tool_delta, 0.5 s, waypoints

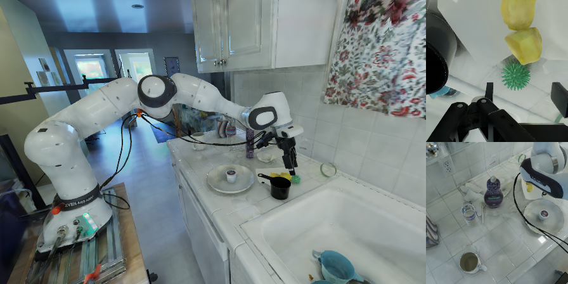R 324 425 649, 27 95 -17, 51 1 86, 69. Camera 486, -3 38 92, 100 7 0

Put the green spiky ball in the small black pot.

R502499543499500500488
